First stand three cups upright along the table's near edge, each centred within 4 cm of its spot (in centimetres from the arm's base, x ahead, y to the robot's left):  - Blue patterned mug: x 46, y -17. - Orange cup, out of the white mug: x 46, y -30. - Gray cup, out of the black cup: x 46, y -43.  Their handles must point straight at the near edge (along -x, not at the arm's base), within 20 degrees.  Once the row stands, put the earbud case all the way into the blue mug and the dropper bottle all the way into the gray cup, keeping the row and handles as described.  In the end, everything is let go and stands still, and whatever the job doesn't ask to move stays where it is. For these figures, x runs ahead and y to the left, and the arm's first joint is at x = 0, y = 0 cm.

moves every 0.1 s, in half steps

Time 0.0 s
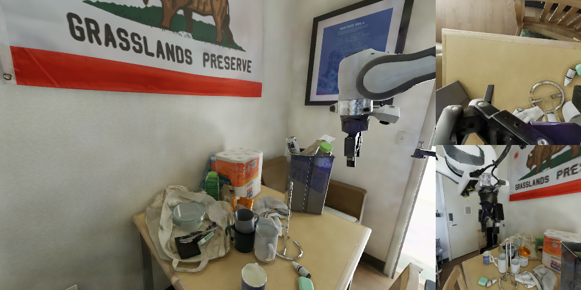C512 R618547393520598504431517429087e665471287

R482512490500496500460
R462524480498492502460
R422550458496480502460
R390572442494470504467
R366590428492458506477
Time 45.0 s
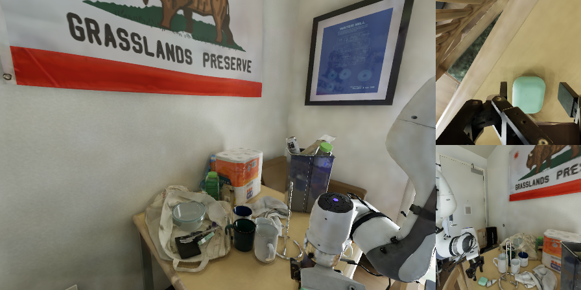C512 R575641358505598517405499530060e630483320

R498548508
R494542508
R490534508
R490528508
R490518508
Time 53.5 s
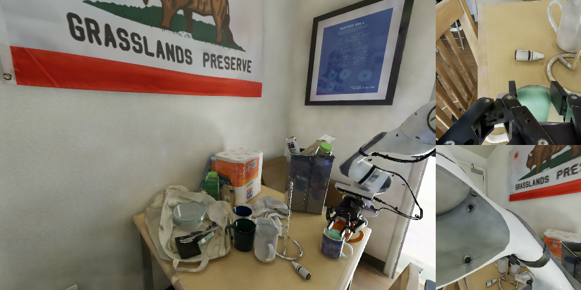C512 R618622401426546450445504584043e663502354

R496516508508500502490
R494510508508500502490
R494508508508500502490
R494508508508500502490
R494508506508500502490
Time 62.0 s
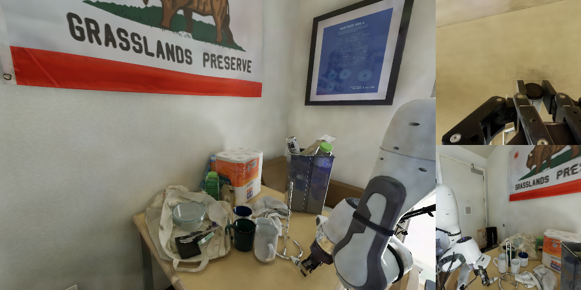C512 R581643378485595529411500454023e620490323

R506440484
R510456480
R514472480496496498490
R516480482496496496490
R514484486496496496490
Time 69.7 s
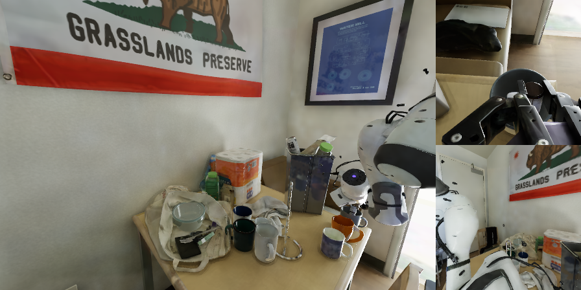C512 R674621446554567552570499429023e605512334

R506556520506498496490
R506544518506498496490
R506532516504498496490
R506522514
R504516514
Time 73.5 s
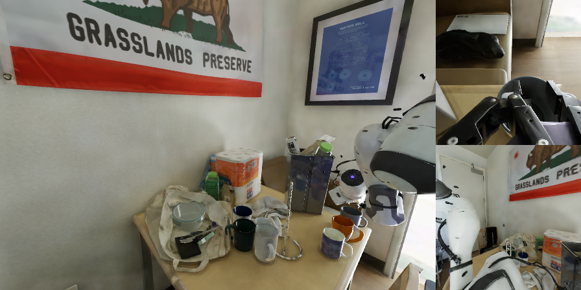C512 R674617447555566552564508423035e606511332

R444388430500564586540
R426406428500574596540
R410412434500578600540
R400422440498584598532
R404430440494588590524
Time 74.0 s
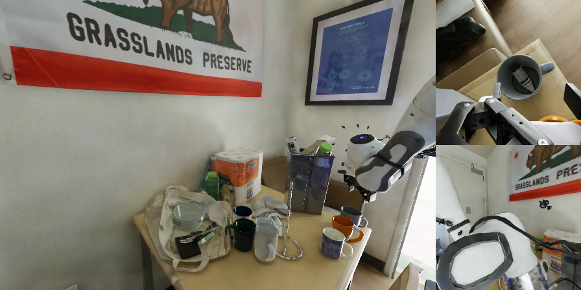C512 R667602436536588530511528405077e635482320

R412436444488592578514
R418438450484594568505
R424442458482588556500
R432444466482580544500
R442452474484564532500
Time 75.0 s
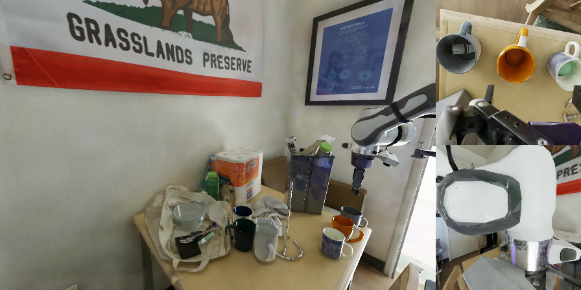C512 R649589421500600500435500424087e657474312

R490486508498510500500
R492486510500508500500
R494486512
R494486514
R494488512
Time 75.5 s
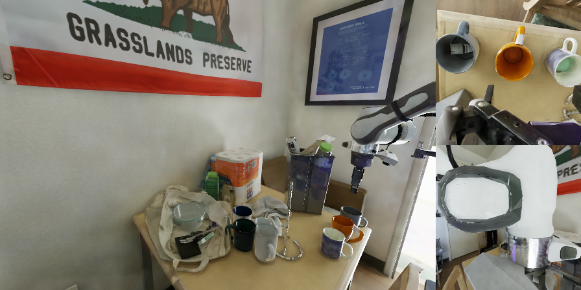C512 R648587422499600500433499426087e658474312

R498494508
R502498506
R504504504
R506504502
R506504502
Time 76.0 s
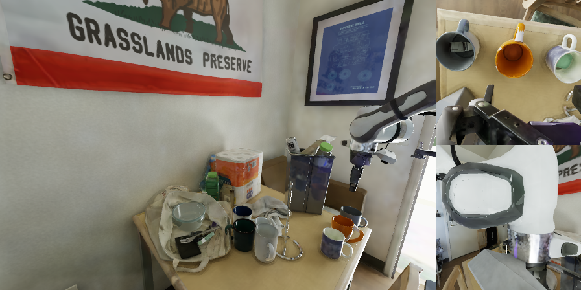C512 R647587422499600500432499427087e657474312

R504504502
hold
hold
hold
hold
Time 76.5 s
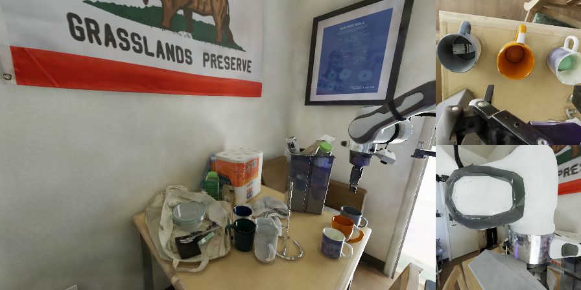C512 R648587422500600500432500427087e656474312

hold
hold
hold
hold
hold
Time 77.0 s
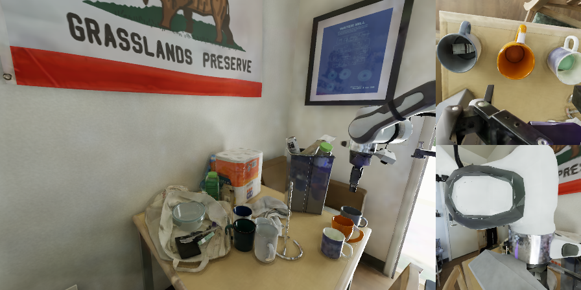C512 R648587423500600500432500427087e656474312

hold
hold
hold
hold
hold
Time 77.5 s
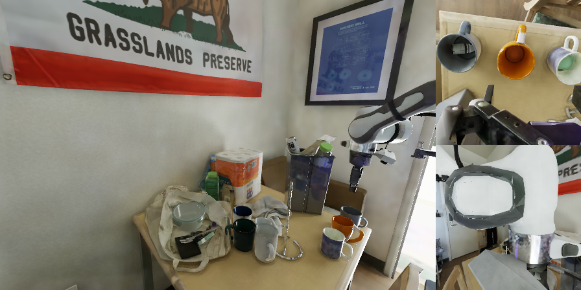C512 R648587423500600500432500427087e656474312

done
